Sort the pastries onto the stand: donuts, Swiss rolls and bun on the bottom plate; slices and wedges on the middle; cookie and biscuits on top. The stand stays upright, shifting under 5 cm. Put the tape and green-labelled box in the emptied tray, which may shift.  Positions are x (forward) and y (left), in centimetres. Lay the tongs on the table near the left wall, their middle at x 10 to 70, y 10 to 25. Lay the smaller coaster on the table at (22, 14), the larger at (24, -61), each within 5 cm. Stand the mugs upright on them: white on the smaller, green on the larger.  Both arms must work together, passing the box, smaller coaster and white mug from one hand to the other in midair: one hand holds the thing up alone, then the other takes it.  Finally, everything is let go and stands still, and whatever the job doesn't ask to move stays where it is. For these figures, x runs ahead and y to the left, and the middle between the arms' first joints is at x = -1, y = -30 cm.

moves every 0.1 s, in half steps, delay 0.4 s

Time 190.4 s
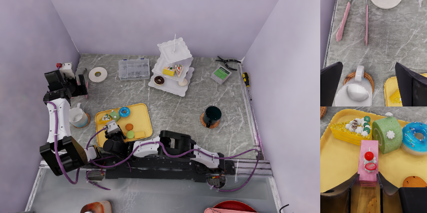C562 R438733338457529585588496546025 L394695380491563577599499512082

R490440503501500512490
R490444503501500512490
R490456503501500510490
R494480502
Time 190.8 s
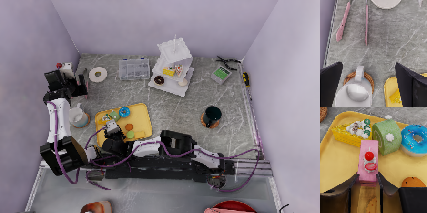C562 R438732338457529585588496546025 L394695380491563577599499512082

R500504502
R504518500
R504518500
R504518500
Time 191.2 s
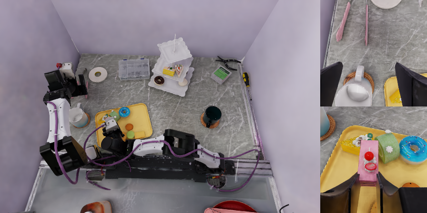C562 R436723338455526585589502546025 L394695380491563577599499512082

R504518500
R504516500
R504516500
R504516500
R504516500
R504514500
R510508507500498492490
R517500513499498486490
R530472526499498478490
R540438538498496474490
R554400561499496478490
R559364579497496488490
R542378560
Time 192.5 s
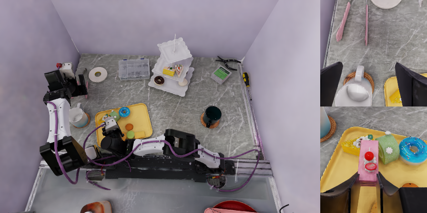C562 R438724338456529585588498547025 L394695380491563577599499512082

R537406556498494498490
R535440550496492496490
R541454556494492494490
R533456544496492496490
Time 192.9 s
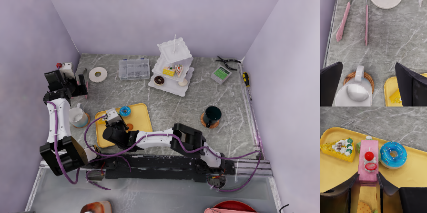C562 R447713349460534585589491545025 L394695380491563577599499512082

R543446552
R547446549498494500490
R557450555496494498490
R547456543496494500490
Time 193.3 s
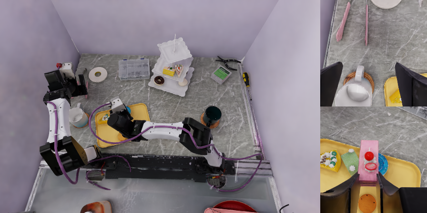C562 R452709357461539584589490545025 L394695380491563577599499512082

R555458545496494500490
R558462541496494498490
R567462544496492498490
R552460537498494498490
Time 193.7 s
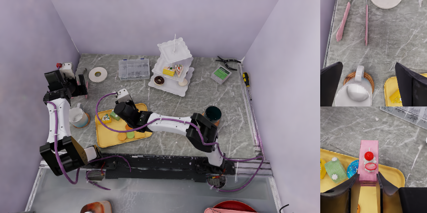C562 R459705366462540583589491545025 L394695380491563577599499512082

R558458537498494500490
R558458533498492500490
R570458536496492500490
R558460527498492502490
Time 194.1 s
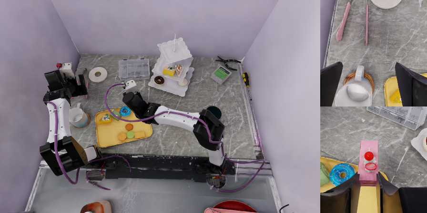C562 R469702374464544582589492544025 L394695380491563577599499512082

R562458528498494502490
R563462522498492502490
R574464524498492500490
R559466519498492500490
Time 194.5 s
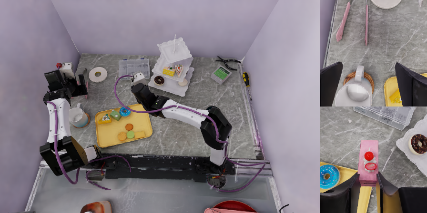C562 R478699380465546581590493543025 L394695380491563577599499512082

R565462518500492502490
R565462514500490502490
R577462514498490502490
R561462510500492502490
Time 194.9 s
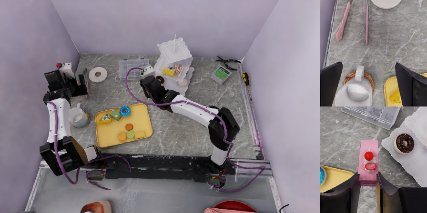C562 R489696385466549580590494542025 L394695380491563577599499512082

R565462508500492504490
R564466502500490504490
R576470500498490502490
R564470500502492502490
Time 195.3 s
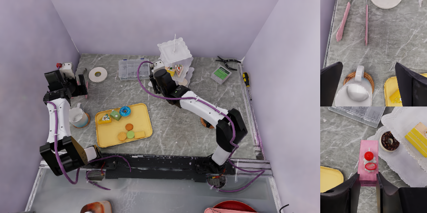C562 R500693389466550579591496541025 L394695380491563577599499512082

R564466496502490504490
R564468490502488504490
R573468488500488506490
R560468491502490504490
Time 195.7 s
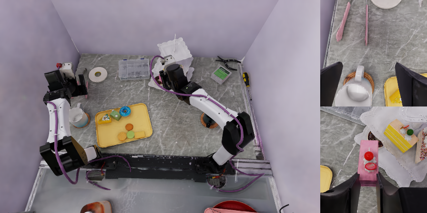C562 R512690391467552579592498540025 L394695380491563577599499512082

R558466491504482506490
R557468489506474508490
R547476489504472508490
R552478501509464512490
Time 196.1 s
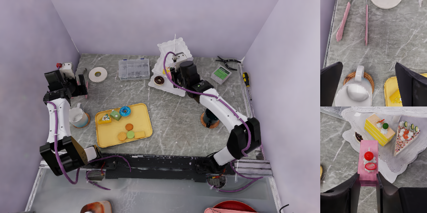C562 R524687392466552579592501539025 L394695380491563577599499512082

R539478510513452515490
R541484520515442519490
R550488529519440521490
R523492525519448517490
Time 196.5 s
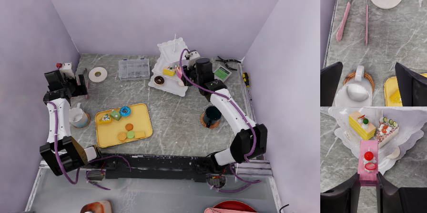C562 R535684393461551577590504543025 L394695380491563577599499512082

R512482535525448517490
R511462547535450518490
R509450548537456516490
R518456565541458516490
